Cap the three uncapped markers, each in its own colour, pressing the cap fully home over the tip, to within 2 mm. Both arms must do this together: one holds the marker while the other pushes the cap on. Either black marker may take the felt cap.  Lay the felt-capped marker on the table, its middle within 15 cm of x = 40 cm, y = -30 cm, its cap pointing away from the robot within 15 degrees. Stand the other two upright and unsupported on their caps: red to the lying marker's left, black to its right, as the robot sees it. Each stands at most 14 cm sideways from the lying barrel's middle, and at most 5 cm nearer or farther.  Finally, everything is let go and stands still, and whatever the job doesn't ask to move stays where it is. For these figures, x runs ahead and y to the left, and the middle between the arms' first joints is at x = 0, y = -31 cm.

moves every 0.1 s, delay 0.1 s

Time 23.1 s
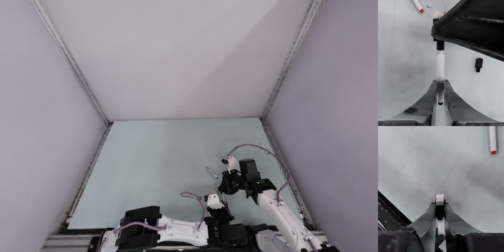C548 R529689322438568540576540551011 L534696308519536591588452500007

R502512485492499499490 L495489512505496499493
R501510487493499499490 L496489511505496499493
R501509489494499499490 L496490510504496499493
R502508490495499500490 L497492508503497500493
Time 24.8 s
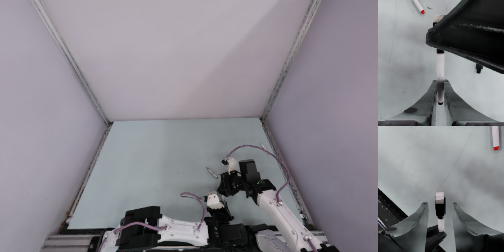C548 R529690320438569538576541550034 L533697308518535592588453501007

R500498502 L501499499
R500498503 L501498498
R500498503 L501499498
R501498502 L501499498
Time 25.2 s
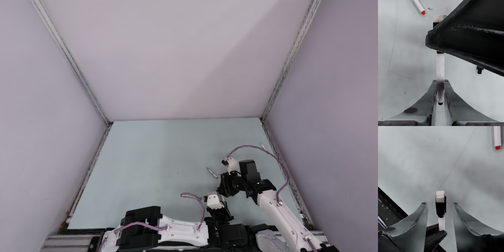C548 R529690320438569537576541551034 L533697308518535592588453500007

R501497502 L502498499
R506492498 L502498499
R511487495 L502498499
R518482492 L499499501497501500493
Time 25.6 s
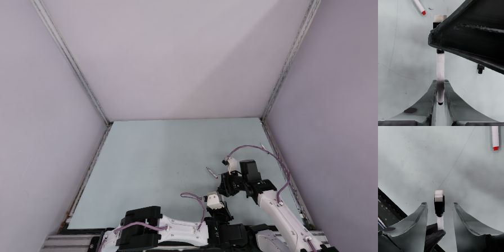C548 R530689321438568539576540551034 L533697308518535592588453500007

R522478491500500499500 L496499503496501501493
R525480501500499498500 L486501511493502503493
R527485509500499496500 L477502519489503505493
R529494517499499495500 L467502525486504508493
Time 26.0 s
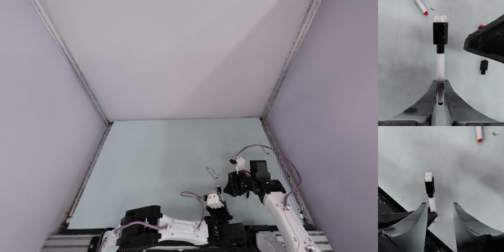C548 R539684321441568543579538549034 L530699310516538591591458502007

R530500523498499494500 L465498527484504507493
R529502525498500494500 L467496524484505506493
R531501528500500494500 L467500520483507507493
R532498531502501493500 L465505518482508509493
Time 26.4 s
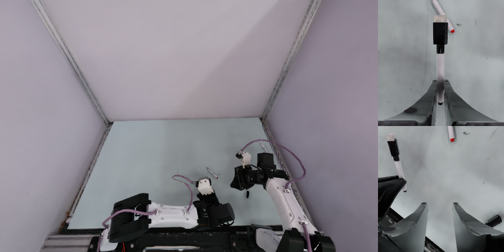C548 R548688328445573540581537545034 L518698321512550586593465507007

R535499533502501492500 L464507518481508510493
R527499526501501493500 L474505511485507507493
R529500527501501492500 L473505510485508507493
R532501529502502491500 L471505510485508507493
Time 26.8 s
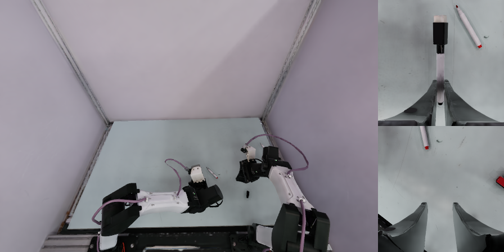C548 R556689335448575541583535543034 L509699329508561579596474510007

R538501535502503491500 L466506514483508508493
R532501528501503492500 L472502511486506506493
R532501529501503491500 L472502512485506506493
R533501530501503490500 L472503510485508506493
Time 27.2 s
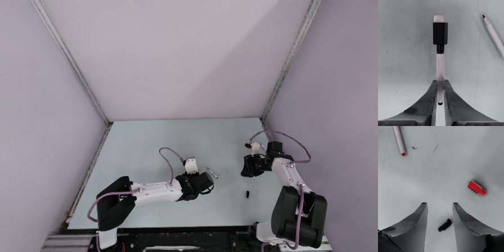C548 R564691343452577542586531541034 L498702336503571570598485511007

R539502535501504490500 L470502513483508507493
R533501529501503491500 L477497511487507503493
R534502529501503491500 L480494511488506502493
R534501530501503491500 L486493509489507501493
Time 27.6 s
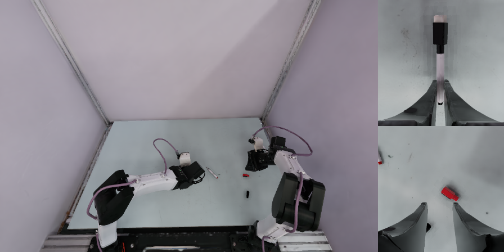C548 R573693351458580543589526539034 L487705341497580560599497510007

R540502535501504490500 L486492511488507502493
R533502528500504491500 L491492510490506500493
R533502527500504491500 L491497508491504500493
R534502528500504491500 L493504503491505500493
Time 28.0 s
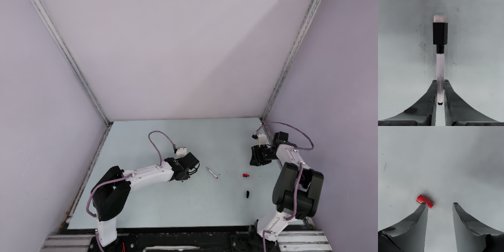C548 R580695359463581544591521537034 L482703345496584554600500507007

R540502534500504490500 L494508501491505501493
R534503526499504492500 L497508502493504500493
R534503525499504491500 L500511501494503499493
R534503526499504491500 L504514498496502497493
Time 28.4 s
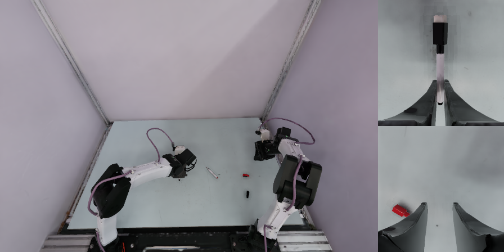C548 R589697368469583546593516534034 L479704347494586550600504504007

R539502532499505490500 L506517498496502496493
R532503524498505492500 L507516498497501496493
R532505521497505493500 L506516498497501496493
R530504519496505493500 L504516497497501496493
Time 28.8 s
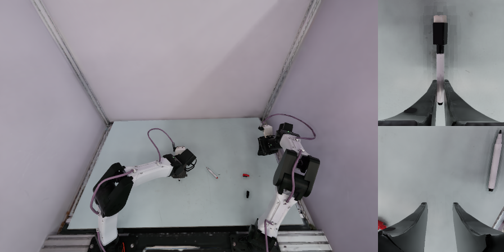C548 R598699376475584548594510531034 L479706347494587549600505503007

R531502522497504493500 L503516496497501496493
R527503517497504493500 L503515495497501497493
R522503511496504494500 L503514495497501497493
R518502508496503495500 L503513496497501497493
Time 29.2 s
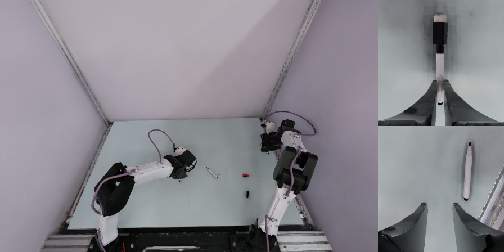C548 R606701384481585548596505528034 L479708347495587549600504503007

R517500509497503495500 L503512496497501497493
R516500507497503496500 L502512495497501497493
R514501505497503496500 L502512495497500497493
R512500503497503497500 L502512495496500497493
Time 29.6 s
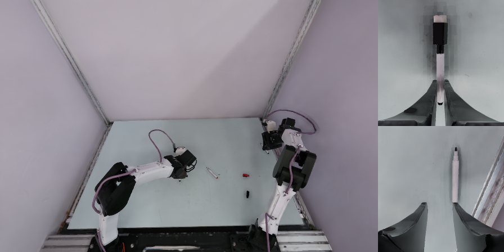C548 R609701387483586548596503528034 L479708348495587549600504503007

R510502502497502497500 L502511495496500497493
R509504502497502497500 L502510495497500497493
R509506503498502497500 L502508495497500497493
R508505502498502497500 L501506497498500498493
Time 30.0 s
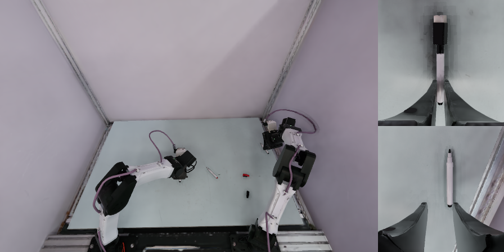C548 R610703388484586548596503527034 L479710347496587548600503502007

R508502502498502497500 L500503497
R508499502499502497500 L500503497
R508498503499502497500 L499503497
R507498503499502497500 L499502497
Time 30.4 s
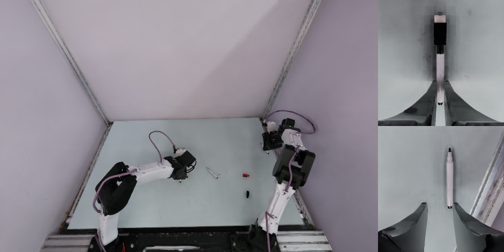C548 R610704387484587547596503527034 L480711347497588548600502502007

R507498503499502497500 L499502497
R506498501499502497500 L499502497
R503499499
hold
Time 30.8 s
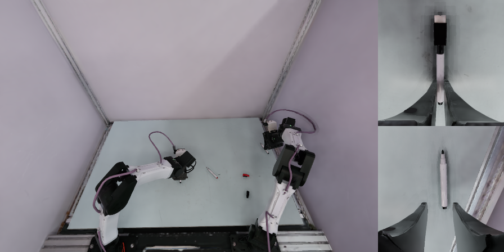C548 R612704388487587547597501526034 L480711346498588547600501502007

hold
hold
hold
hold
